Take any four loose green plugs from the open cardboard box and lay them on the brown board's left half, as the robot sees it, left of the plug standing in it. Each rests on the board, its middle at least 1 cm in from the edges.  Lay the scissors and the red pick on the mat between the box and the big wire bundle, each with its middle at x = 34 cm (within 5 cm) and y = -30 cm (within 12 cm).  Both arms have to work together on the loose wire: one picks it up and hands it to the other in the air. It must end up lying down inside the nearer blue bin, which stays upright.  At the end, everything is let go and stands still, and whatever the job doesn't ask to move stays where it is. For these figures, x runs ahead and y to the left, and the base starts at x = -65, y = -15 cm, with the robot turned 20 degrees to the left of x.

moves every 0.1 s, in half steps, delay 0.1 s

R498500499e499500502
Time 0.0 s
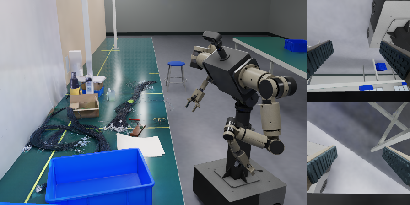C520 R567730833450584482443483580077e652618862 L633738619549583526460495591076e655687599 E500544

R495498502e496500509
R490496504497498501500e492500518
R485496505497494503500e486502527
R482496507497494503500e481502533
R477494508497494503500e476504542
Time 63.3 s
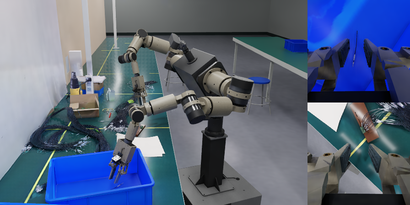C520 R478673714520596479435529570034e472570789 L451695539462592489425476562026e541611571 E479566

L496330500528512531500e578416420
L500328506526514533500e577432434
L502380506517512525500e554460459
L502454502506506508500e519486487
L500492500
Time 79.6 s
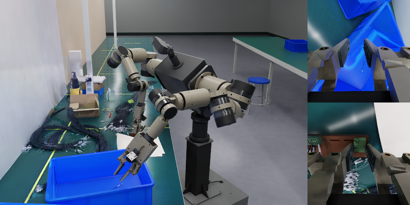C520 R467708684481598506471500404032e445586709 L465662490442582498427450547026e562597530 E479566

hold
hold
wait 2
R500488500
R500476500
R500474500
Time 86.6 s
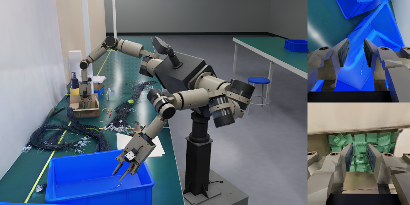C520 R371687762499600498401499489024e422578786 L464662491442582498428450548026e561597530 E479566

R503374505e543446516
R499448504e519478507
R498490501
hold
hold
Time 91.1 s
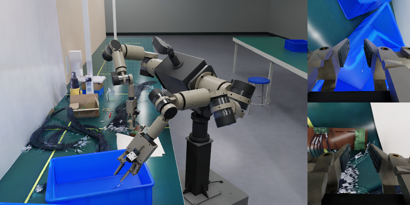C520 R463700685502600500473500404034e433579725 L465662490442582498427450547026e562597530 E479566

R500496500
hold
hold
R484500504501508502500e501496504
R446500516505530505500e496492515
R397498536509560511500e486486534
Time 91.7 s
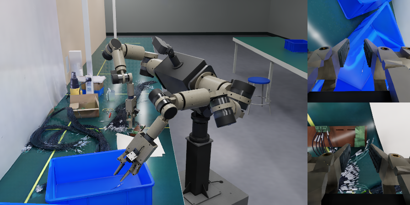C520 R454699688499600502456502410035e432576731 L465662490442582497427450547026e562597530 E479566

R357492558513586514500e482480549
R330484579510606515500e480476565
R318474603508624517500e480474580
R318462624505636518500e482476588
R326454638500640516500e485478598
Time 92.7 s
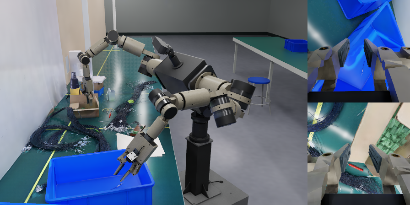C520 R377680753500600506471494595035e426569772 L465662490442582498427450547026e562597530 E479566

R446472603486582506500e508504569
R464482577488560505500e507504550
R481490547493532502500e505504528
R493496519498512499500e501502511
hold
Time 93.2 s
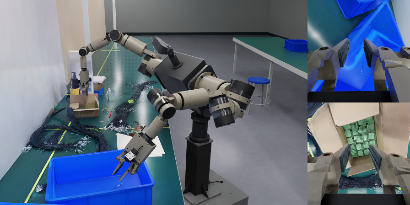C520 R370676769498600500509500600035e427570784 L464662491442582498428450548026e561597530 E479566

hold
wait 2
R497530497e490512497
R493596494e467540491
R499640498e454562487
R505614503e463554490
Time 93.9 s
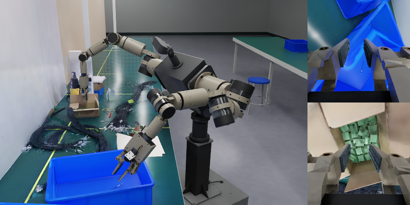C520 R369694768498600500509501600035e424575783 L464662491442582498428450548026e561597530 E479566

R507546504e486522496
R504508501
hold
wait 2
R500508500
R499516502
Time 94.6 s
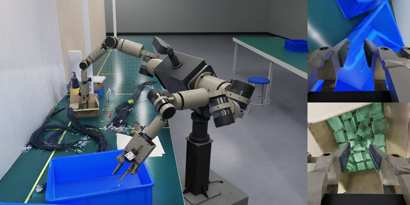C520 R370701768498600500509500600035e420581782 L464662491442582498428450548026e561597530 E479566

R499516502
R500514500
R501514498
R501514498
R500512500
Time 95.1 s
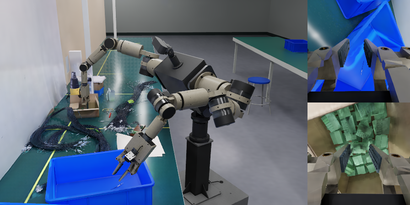C520 R370705768499600500509500600035e418583782 L464662491442582498428450548026e561597530 E479566

R500510500
R500506500
R500502500500500500466
R500500500500500500466
R500500500500500500477
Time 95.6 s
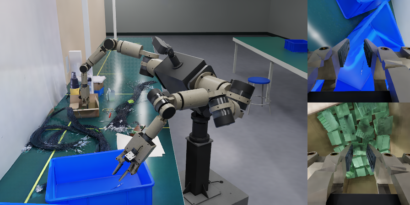C520 R370706769499600500509500600024e418584782 L464662491442582498428450548026e561597530 E479566

R500500500500500500478
R500500500500500500477
R500488500
R500476500
R500472500
R501484498
hold
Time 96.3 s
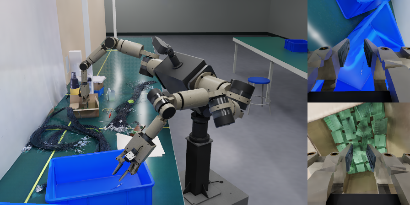C520 R370702768499600500509500600024e420580782 L464662491442582498428450548026e561597530 E479566

hold
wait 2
R497468497e510484501
R495398495e531450506
R498348499e551428512
R501372502e546442513
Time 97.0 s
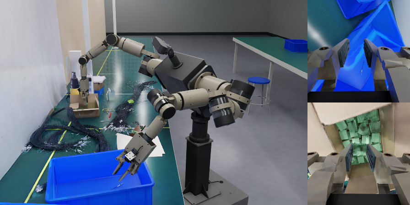C520 R370680768499600500509500600024e424575783 L464662491442582498428450548026e561597530 E479566

R499444502e521474508
R498492499
hold
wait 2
R505502491502492501490e502496494
R516510465506472500490e500494477
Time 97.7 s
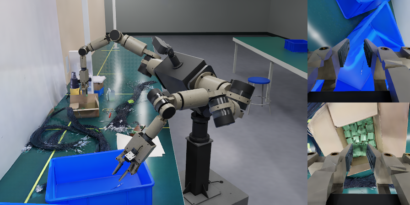C520 R371676767498600501503499600024e428569780 L464662491442582498428450548026e561597530 E479566

R532520430513444499490e496490453
R552530398516416496490e498488431
R576538373518394495490e499490413
R596546358518378495490e504494402
R625552345517360490490e508498392
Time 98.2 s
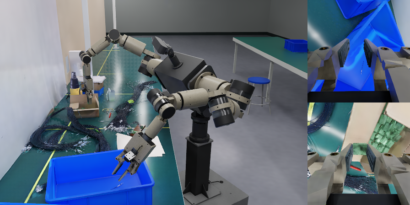C520 R391686735494599514419487558024e429568761 L464662491442582498428450548026e561597530 E479566

R654556345514350487490e515504390
R681556352507348483490e523508392
R703550371503350482490e528512398
R715542397497358481490e531516409
R712530423493372479490e532516422
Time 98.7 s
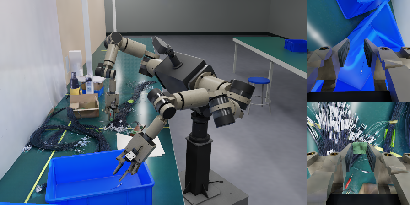C520 R437699702492599507422498437024e434569738 L464662491442582498428450548026e561597530 E479566

R689518452493394481490e530516436
R643508477494424484490e522514456
R588504491494456490490e513508475
R530502498499486498490e505502491
R506500502
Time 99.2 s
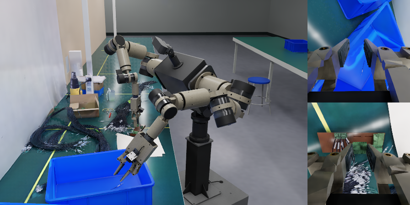C520 R468701695501600500472500404024e439572725 L465662490442582498427450547026e562597530 E479566

hold
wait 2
R507508496
R514518494
R511514497
R504516499
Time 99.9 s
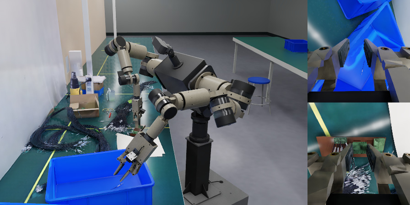C520 R471704694501600500472500404024e441574722 L465662490442582498428450547026e562597530 E479566

R500522500
R499522502
R499512502
R499506502
R500508500
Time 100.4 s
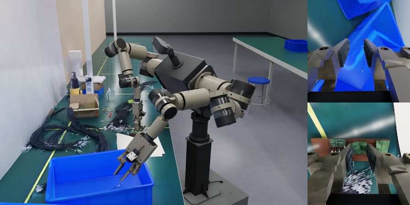C520 R471708694501600500472500404024e441576720 L465662490442582498428450547026e562597530 E479566

R500506500500500500514
R500502500500500500512
R500500500500500500510
hold
hold
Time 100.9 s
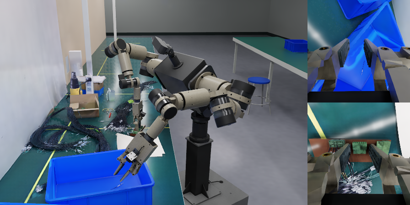C520 R471708694501600500473500404035e441576720 L465662490442582498428450547026e562597530 E479566

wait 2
R500488500
R500476500
R500472500
R500474500
R498472499
